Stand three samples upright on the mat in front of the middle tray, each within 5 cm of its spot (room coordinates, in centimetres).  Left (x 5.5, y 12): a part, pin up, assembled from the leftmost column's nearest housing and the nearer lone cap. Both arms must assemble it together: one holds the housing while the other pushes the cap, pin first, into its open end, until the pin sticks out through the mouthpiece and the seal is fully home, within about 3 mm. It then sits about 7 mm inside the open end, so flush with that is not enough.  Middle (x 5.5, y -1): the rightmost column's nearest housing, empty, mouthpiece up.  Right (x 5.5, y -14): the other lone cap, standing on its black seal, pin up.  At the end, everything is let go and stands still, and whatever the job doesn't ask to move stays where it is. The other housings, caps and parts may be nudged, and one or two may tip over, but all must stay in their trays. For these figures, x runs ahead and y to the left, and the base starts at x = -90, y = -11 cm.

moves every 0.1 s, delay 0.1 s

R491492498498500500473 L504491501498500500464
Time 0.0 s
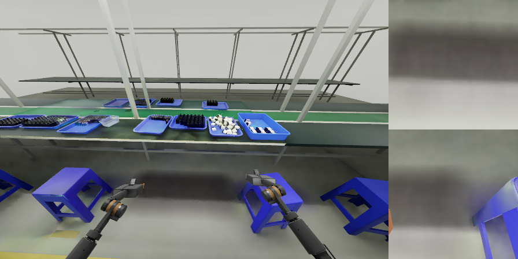C531 R609683380503566575600501496072e612647249 L397692366501567575600498501072e392650236 E500532

R480481499497500500474 L511483501495500500464
R468470498497499501483e505495515 L518470505494500500474
R462463497496499501494e507493522 L521463507492501499485
R462461497495499499500 L522460508492501499495
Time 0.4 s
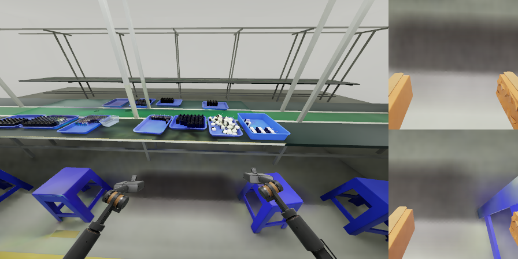C532 R600675377502571570600501496049e611645253 L400683367500573568600499502040e394649243 E500532

R461460497495499501500 L522459508492500500500
R459460497496499501500e489490532 L523459508492500499500
R459460496496499500500e489487535 L523458509492501499500
R460460497495499500500 L522458509492501500500
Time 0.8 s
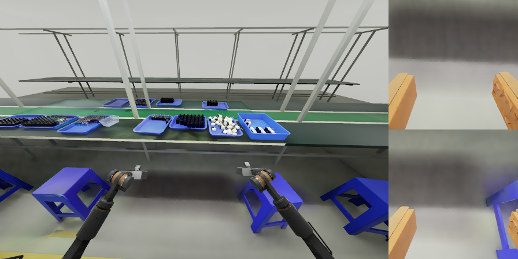C532 R584660374502577563600500497047e606642265 L409666370500582557600499502037e399645262 E500532

R460460497495499501500 L522458509492501500500
R459459497496499501500 L523459509492501499500
R459460496495499501500 L523458508492500499500
R458460495495499501500 L522458508492500500500
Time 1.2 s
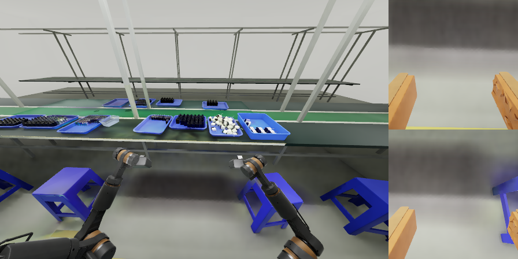C532 R568645371502583556600500498047e596635279 L417648373500589546600499501036e406635282 E500532

R459460495495499500500 L522458509492501500500
R460460495495499500500e468470529 L522458508492501500500
R460459495496499501500 L522458507492500500500
R460460495496499501500 L522458507492500500500
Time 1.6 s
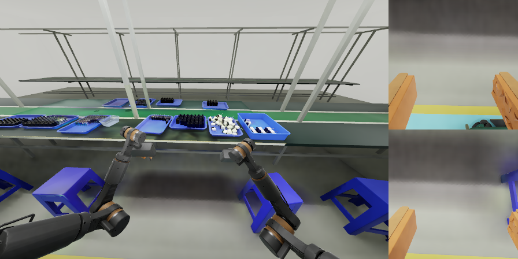C532 R552629368501588548600500499047e582623291 L426631376499594533600500501036e415619299 E500532

R459460495495499500500 L522458507492501500500
R467467496496499500500 L518466506493501500500
R475474497497499501500 L514474505495500499500
R486485498 L508487502
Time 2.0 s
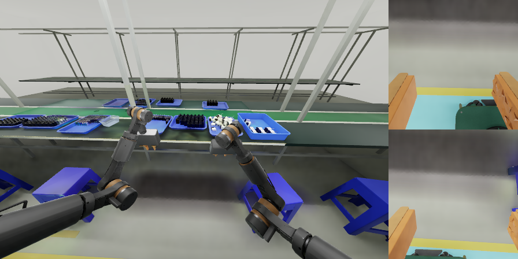C532 R537616366500591541600500500047e569611299 L433615378500597522600500501036e421602310 E500532

R495493500e491496499 L504497500
R498497500e494500498 L503501498
R497498499 L502501498
R498497500 L502502499
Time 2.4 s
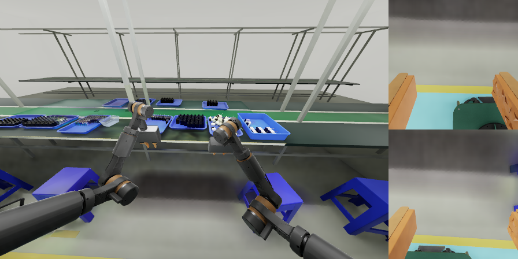C532 R535613366500591541600500500047e566608299 L434612379500598522600500501036e422598312 E500532

R498497500 L501501499
R499498500 L501501499
hold
hold
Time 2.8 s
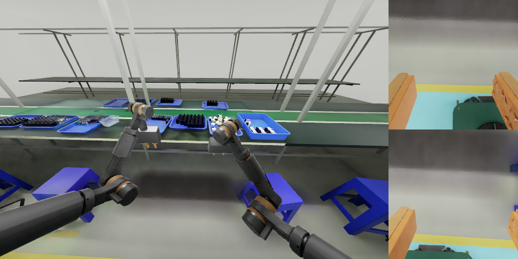C532 R535613366499591540600500501047e566608300 L434613379500598521600500501036e422599312 E500532

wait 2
B505499499
B510499499
B515499499
B518498499
B519498499
B519498499
